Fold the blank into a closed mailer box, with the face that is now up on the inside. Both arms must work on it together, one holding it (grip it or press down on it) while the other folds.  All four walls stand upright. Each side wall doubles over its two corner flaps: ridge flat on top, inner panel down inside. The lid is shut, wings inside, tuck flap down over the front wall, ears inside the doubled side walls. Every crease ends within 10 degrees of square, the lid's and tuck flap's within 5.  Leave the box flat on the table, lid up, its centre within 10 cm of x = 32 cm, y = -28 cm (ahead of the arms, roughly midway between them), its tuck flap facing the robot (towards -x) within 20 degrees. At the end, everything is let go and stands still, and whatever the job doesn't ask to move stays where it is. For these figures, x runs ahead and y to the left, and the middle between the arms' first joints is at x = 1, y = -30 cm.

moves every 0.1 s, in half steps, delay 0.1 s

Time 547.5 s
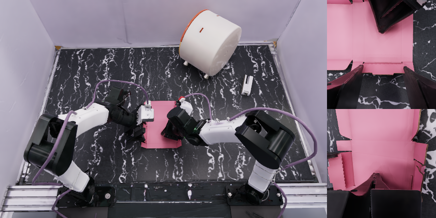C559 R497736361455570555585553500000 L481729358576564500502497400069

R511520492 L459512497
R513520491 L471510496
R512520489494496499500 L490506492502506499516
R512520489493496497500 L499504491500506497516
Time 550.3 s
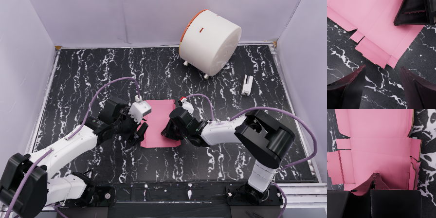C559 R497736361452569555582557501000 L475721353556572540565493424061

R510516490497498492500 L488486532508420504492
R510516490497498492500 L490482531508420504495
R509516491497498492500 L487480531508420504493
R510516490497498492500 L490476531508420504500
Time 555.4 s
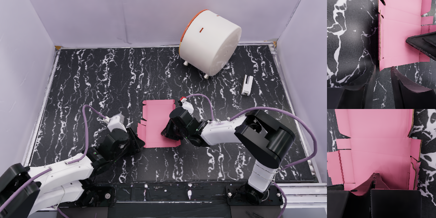C559 R497736361452569555582557501000 L474732348538559571583444503028

R510516490497498492500 L496516498
R509516491497498492500 L494510499
R509516491497498492500 L495510496
R509516491497498492500 L492514496
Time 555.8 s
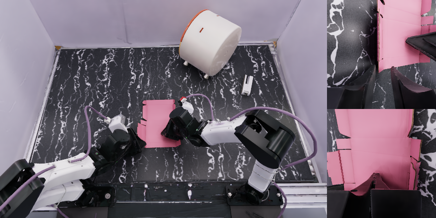C559 R497736361452569555582557501000 L475733348538559571582443503028

R509516491497498492500 L491514494
R510516490497498492500 L493514493
R509516491497498492500 L495508496
R509516491497498492500
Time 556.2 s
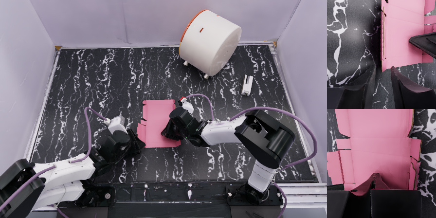C559 R497736361452569555582557501000 L474734347537559571583444503028

R510516490497498492500
R509516491497498492500
R509516491497498492500 L507502500500500500495
R510516490497498492500 L514502500500500500495
R510516490497498492500 L520504501500500500493
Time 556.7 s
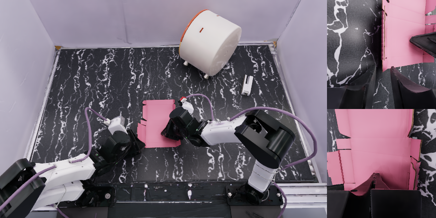C559 R497736361452569555582557501000 L474735347537560571583444504025

R509516491497498492500 L524498503
R509516491497498492500 L521492505
R509516491497498492500 L515486504
R509516491497498492500 L505490504499500508500
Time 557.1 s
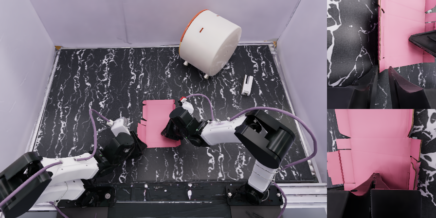C559 R497736361452569555582557501000 L477736347537559572583444503020

R509516491497498492500 L500494503498500518500
R510516490497498492500 L501494504499500527500
R509516491497498492500 L503494505500502532500
R510516490497498492500 L501496504501500536500
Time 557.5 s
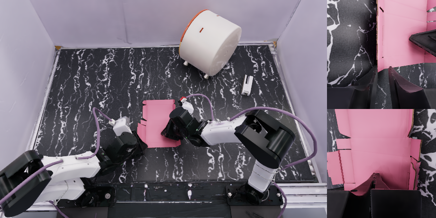C559 R497736361452569555582557501000 L477735347533562571586449504020

R510516490497498492500 L499496506500500539500
R509516491497498492500 L496496505500500539500
R509516491497498492500 L495496506500500542500
R510516490497498492500 L492496503500498542500
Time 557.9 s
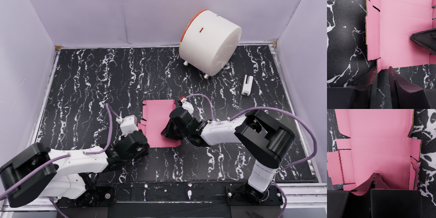C559 R497736361452569555582557501000 L479735347525566571593462503020

R509516491497498492500 L492496503500500542500
R510516490497498492500 L490496502500498542500
R510516490497498492500 L488494504501498540500
R509516491497498492500 L492494503500498532500
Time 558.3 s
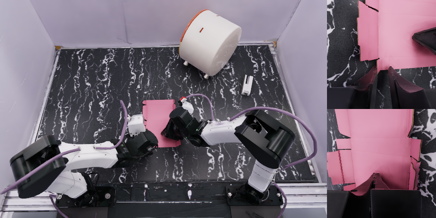C559 R497736361452569555582557501000 L480736347514570570598478503020

R509516491497498492500 L497492502500498522500
R510516490497498492500 L492492503500498514500
R509516491497498492500 L492490503502498510500
R509516491497498492500 L492490503503498508491
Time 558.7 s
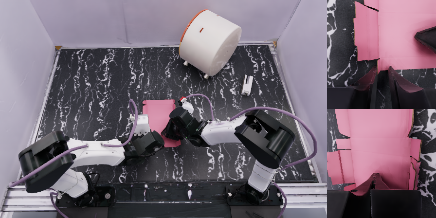C559 R497736361452569555582557501000 L480736347508571570599487502020

R510516490497498492500 L491488504502498506491
R509516491497498492500 L490490502501498504483
R509516491497498492500 L488490504501498504489
R510516490497498492500 L490490502501498504495
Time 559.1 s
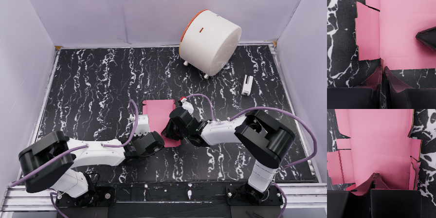C559 R497736361452569555582557501000 L480736347507571571599488502003

R510516490497498492500 L494490502
R510516490497498492500 L494490502
R510516490497498492500 L494490502
R510516490497498492500 L494490502
R509516491497498492500 L494490502
R510516490497498492500 L494490502
R510516490497500492500 L497490502
R510514493497500492500 L498490504
